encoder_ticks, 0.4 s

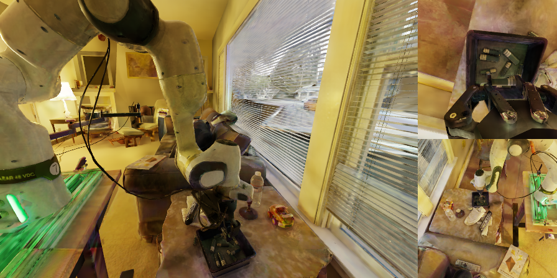R joints -13 52 3 -117 -23 171 0, 541 -53 97, 4 -1 -100, -22 98 -2, 50. Camera 357 -489 587, 24 93 -28, 97 -25 2
1905,2641,2087,713,1791,3995,2051,50

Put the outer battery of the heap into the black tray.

1899,2749,2112,869,1810,3927,2042,10
